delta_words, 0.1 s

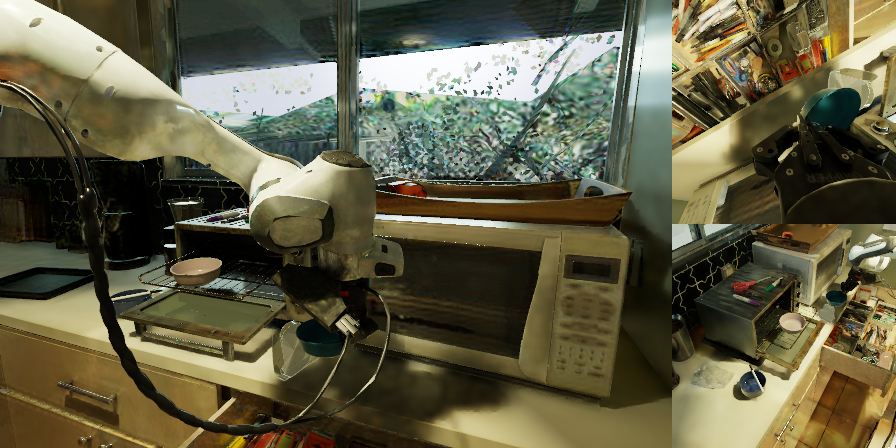R 15 332 621, 0 95 30, -64 -23 73, 4. Camera 437, 0 18 98, 100 1 0

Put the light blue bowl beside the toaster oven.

R left 4 up 27 away 3 tipaway 0 close 4
